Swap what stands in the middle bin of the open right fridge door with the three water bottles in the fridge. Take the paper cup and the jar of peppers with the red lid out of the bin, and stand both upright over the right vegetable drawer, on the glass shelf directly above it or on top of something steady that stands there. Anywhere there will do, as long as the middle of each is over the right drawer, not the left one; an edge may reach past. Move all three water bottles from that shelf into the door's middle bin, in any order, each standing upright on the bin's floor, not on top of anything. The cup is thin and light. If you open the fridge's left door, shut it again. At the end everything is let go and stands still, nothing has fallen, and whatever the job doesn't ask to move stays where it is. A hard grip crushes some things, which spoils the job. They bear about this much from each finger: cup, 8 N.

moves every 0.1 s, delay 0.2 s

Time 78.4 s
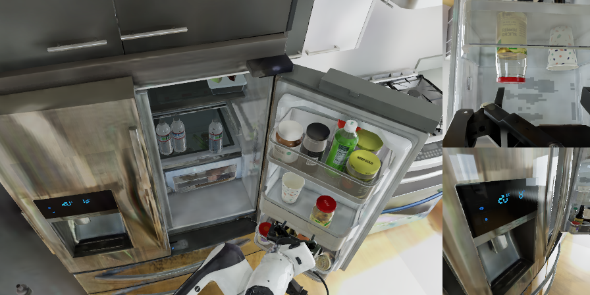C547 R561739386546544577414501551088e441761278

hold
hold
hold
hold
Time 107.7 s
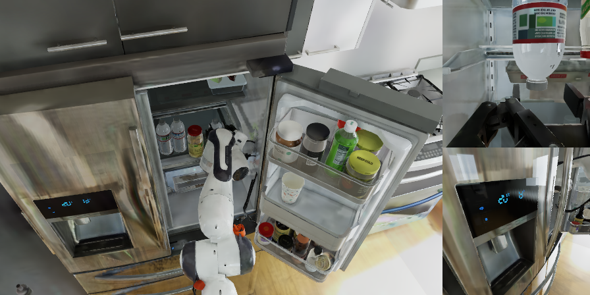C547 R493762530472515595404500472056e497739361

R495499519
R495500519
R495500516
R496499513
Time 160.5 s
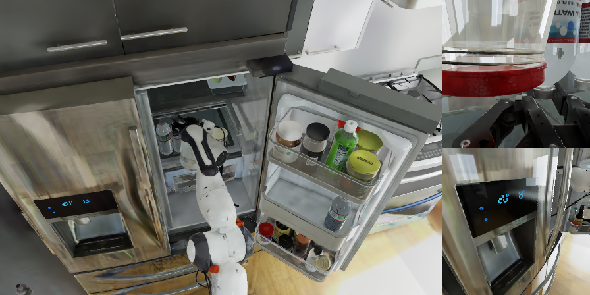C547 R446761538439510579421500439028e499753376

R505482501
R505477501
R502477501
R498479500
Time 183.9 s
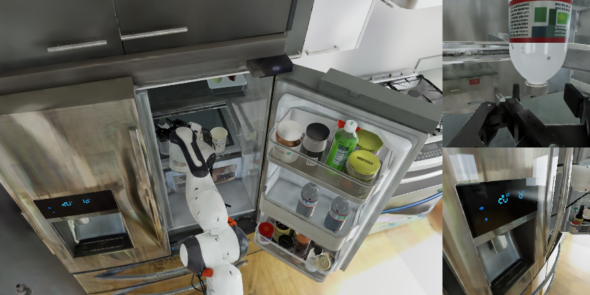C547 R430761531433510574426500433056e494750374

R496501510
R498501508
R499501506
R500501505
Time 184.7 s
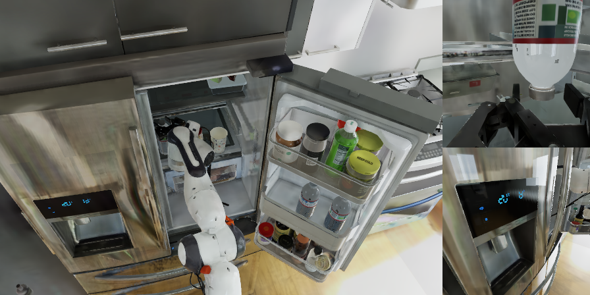C547 R429761534434510574425500433056e492753376

hold
hold
hold
hold
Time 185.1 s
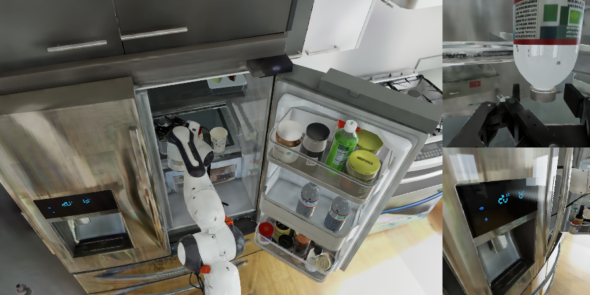C547 R429762535434509574425500434056e492754377

hold
R500500499500499500460
R500500499500499500460
R500500499500499500460
R500500499500499500460
R500500499500499500469
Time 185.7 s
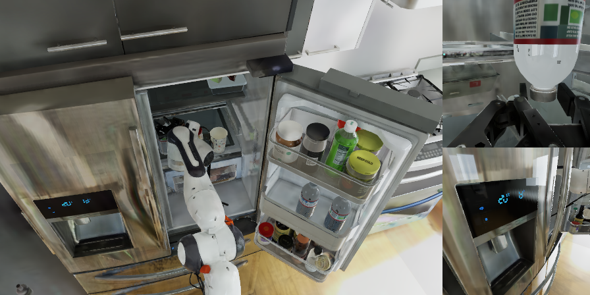C547 R429761535434509574425500434036e492754377

R500500499500499500471
R500500499500499500471
R500500499500499500471
hold
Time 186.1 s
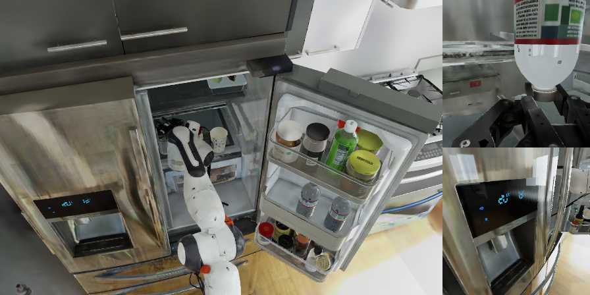C547 R429761535434509574425500434029e492754377

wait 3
R502493499
R504487500
R506481500
R507476501
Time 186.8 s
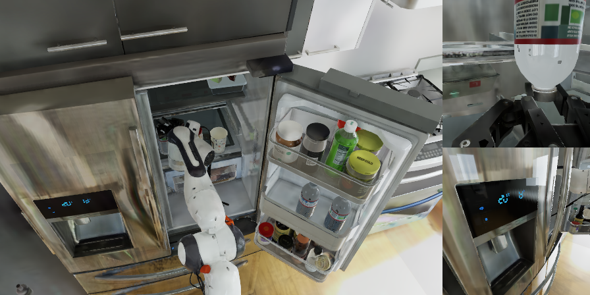C547 R429761535433510574426500433029e492754377

R505476500
R502476499
R499478498
R498479498
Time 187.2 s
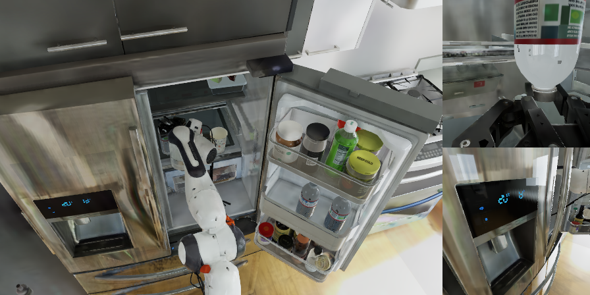C547 R431761536433512573426500433029e493754377

R498479498
R498479498
R498481498
R499487498
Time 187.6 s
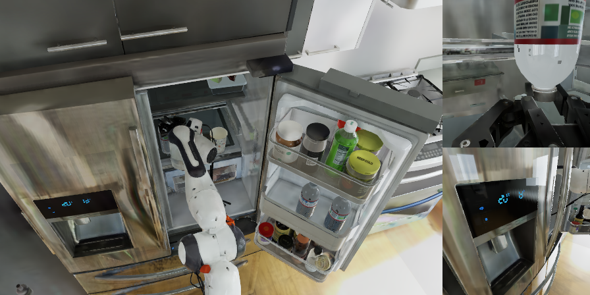C547 R431760536433511574426500433029e493754377

R499494499
hold
R501503501
R501503501
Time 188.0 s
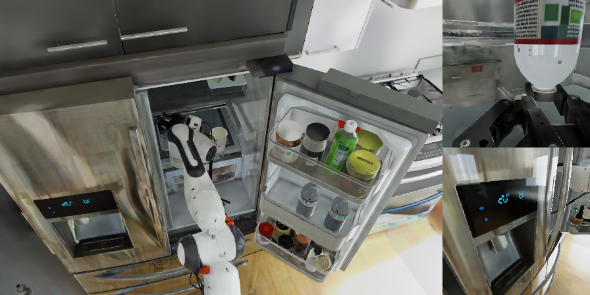C547 R430755535433509574426500433029e492753376

R501503501
R500502501
R500502501
R500502501
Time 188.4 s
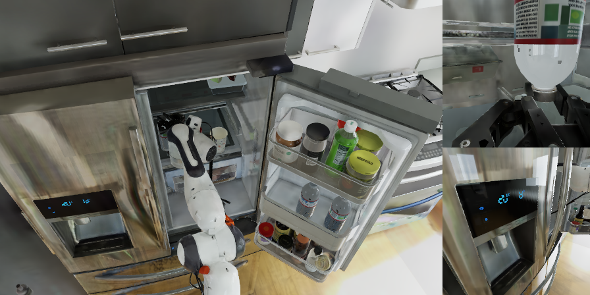C547 R431755535433509574426501433029e492753376

R500502501
hold
hold
hold
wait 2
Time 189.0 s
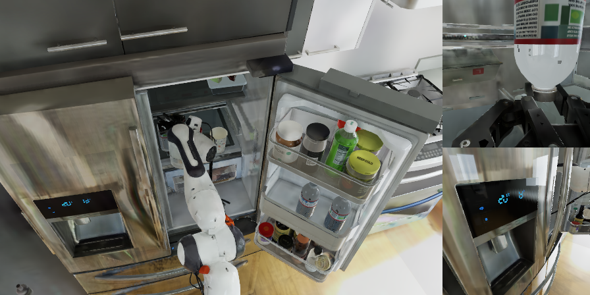C547 R431756535433510574426500433029e492753376

R505499493
R511498485
R519497474501501499490
R527496463
R531495453500501496490
R532495447500501495490
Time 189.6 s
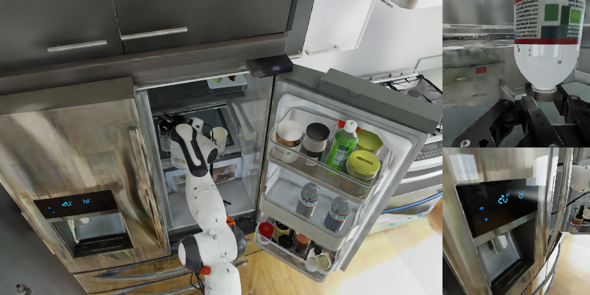C547 R433755534434507575425498434029e494751374

R530497443500500494490
R528499441500500494490
R528500441500501493490
R529500442501501493490
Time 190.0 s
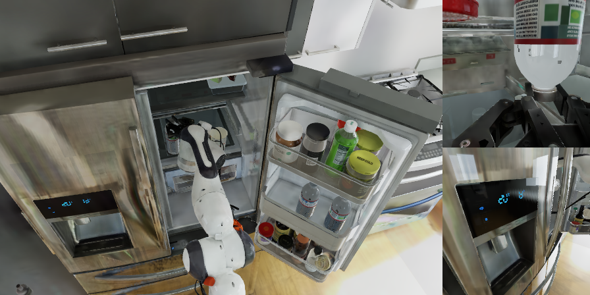C547 R442751526436506576423499436029e498742365

R529499442501501493490
R530498443501501493490
R531497444502502492490
R531495445502503492490
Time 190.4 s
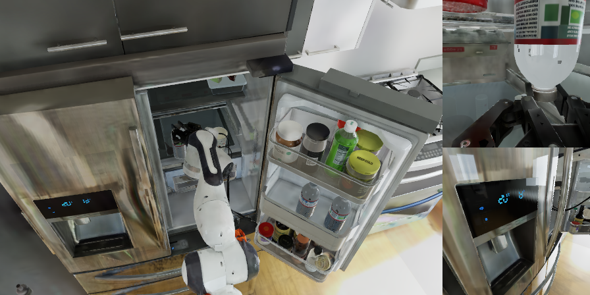C547 R450748514437507578422501437029e500733352

R532494446502503491490
R532492447503503491490
R532491448503504491490
R532490449503504492490
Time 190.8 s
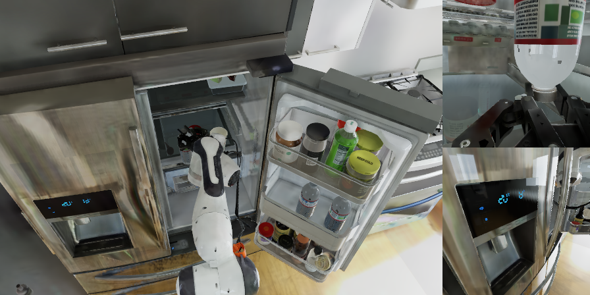C547 R459743501440508580421508440029e497727336

R532489450504505491490
R532489451504505491490
R532488451504506491490
R531489451504506490490
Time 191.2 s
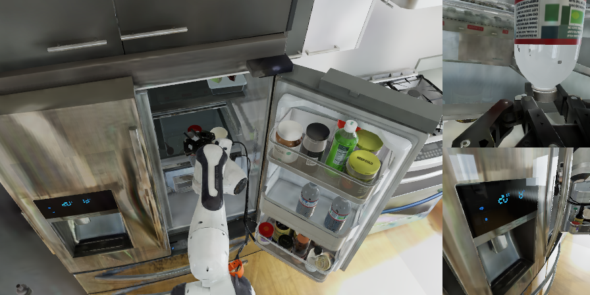C547 R467737490444508583419515444029e494725323

R531489451503506490490
R531490451503507489490
R531491452503507488490
R531491452502508488490
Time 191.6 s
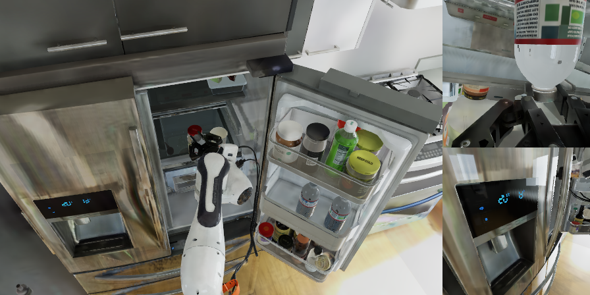C547 R475730479450507586417523450029e489725310

R531492453502509488490
R532492453502510488490
R532492454502511487490
R534492454501513487490
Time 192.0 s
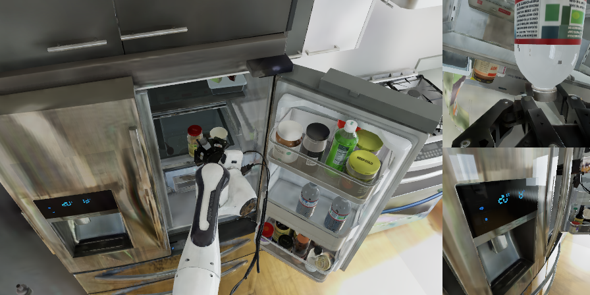C547 R481723468456507590416533456029e485727298

R534491455501515487490
R534491455502516487490
R535491455502516486490
R537493456502517486490
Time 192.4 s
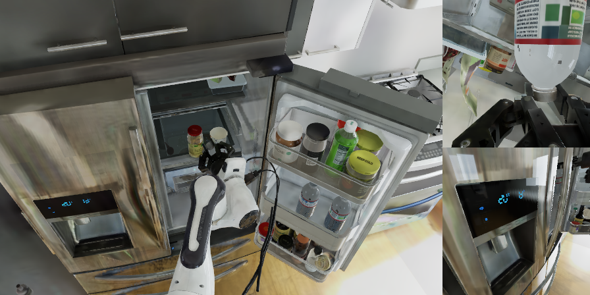C547 R488717456465507593416543465029e479731288

R541495457502517486490
R544496458503518486490
R548502462503518486490
R552506466503519486490
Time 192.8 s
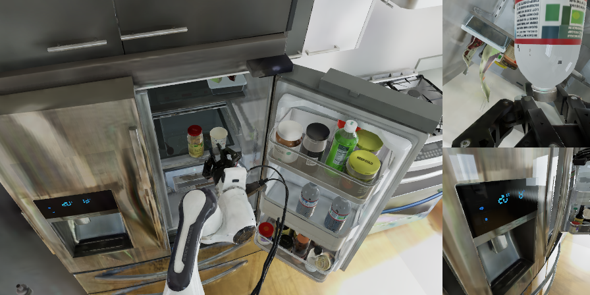C547 R495711445477506597418553477029e473737279

R555516476502518486490
R557523484501516487490
R558529493500514490490
R558531499500513494490
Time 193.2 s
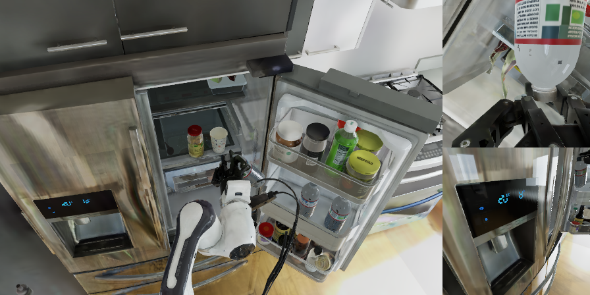C547 R506710437491503600421561491029e469741274

R558529503499511499490
R558528507499510503490
R559525509498509508490
R560523510498508512490
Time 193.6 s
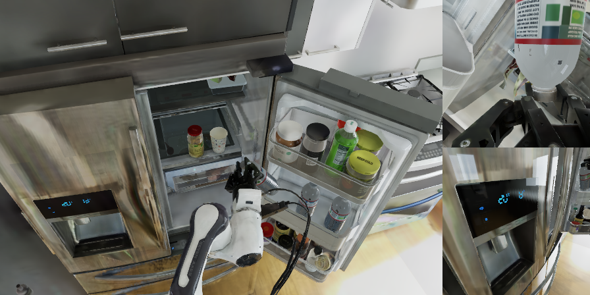C547 R517716436499502600422562498029e468741274

R559521511497507516490
R558518512498505520490
R554514513498504523490
R550512513499503523490
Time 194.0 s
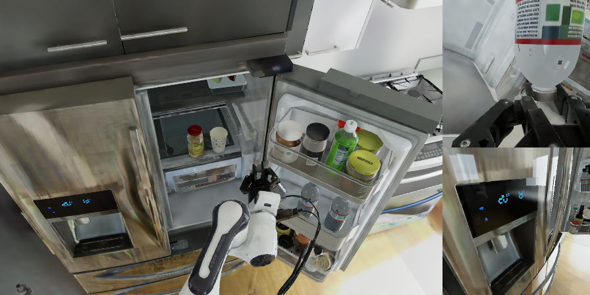C547 R531724438504504600414551502029e472737279

R538507510499503517490
R533506509499503516490
R529505507499502516490
R527505506499502515490
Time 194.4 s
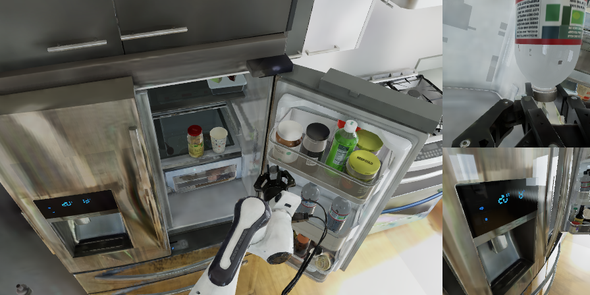C547 R545728441506506600404527504029e477733284

R526506505499502514490
R524506504498502513490
R521506504498502511490
R517505503498501508490
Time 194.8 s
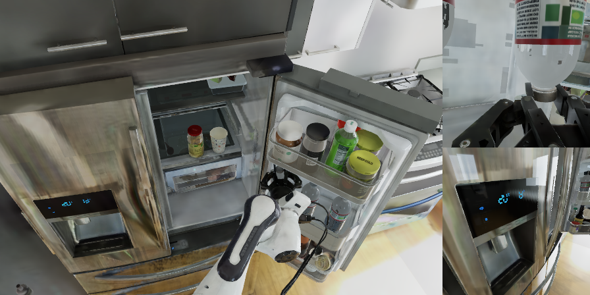C547 R551730442506507600401510505029e480731287

R514506502498501505490
R512508501498501503490
R511510501
R510509500
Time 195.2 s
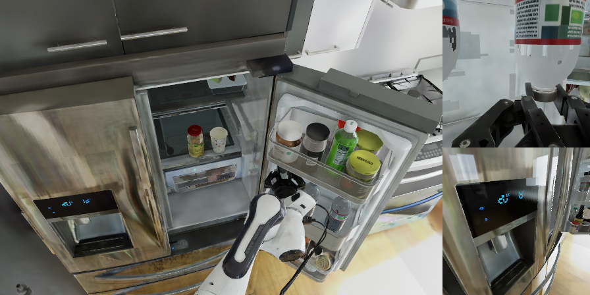C547 R553731443506508600400501506029e481730289

R509508500
R508506499
R507504498
R507504498
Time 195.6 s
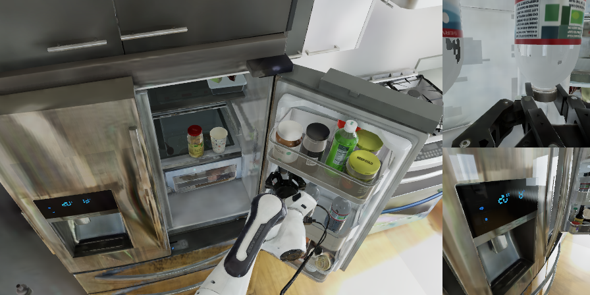C547 R554733444506509599400500506029e482729290

R507504498
R506504498
R504503499
R502503500
R499502500
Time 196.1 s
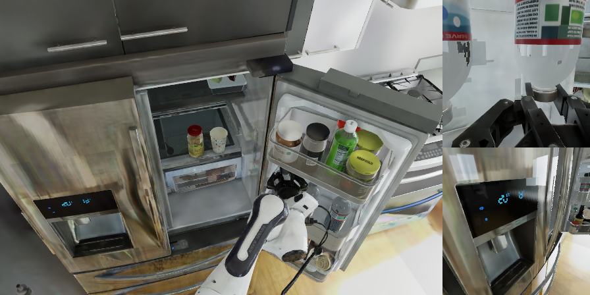C547 R556733443507509599400500507029e481729290

R498501501
R498501500
hold
hold
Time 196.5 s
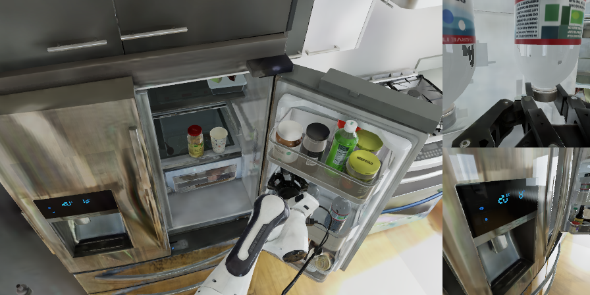C547 R556734444506509599400500507029e481729291

hold
hold
hold
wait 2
R500500499500500501527
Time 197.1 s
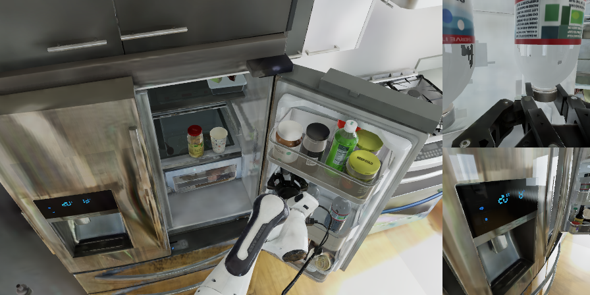C547 R556734444507509599400500507029e481729291

R500500499500500501527
R500500499500500501527
R500502500500500501518
R501506501499500501508
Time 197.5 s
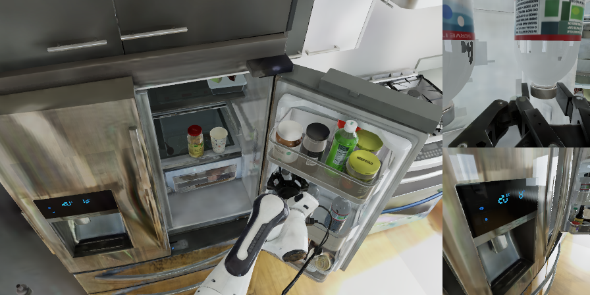C547 R556733443507509599400501507043e481729291

R501508502
R501508502
R501508501
R501506501
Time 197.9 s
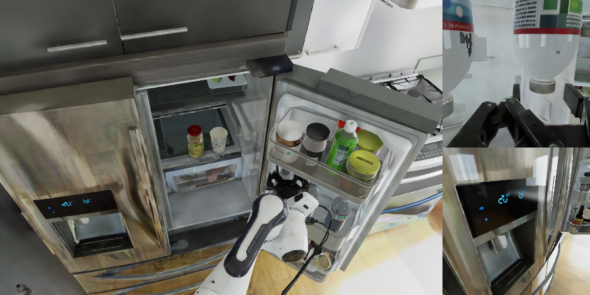C547 R556732443507508599400501507056e481729290

R500504501
hold
hold
R499499491
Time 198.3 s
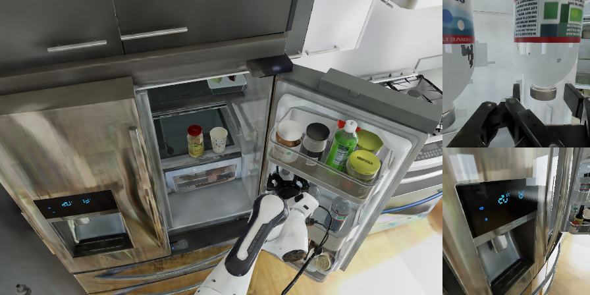C547 R556734443507509599400500507056e481729291

R498498482
R496497468
R493495456
R489494448
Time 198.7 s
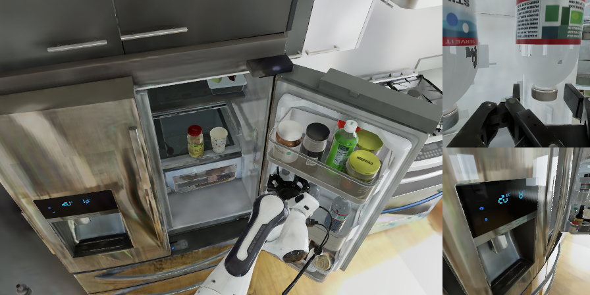C547 R557734442507510599400500507056e480730289

R487494447
R487496457
R487498463
R489500469
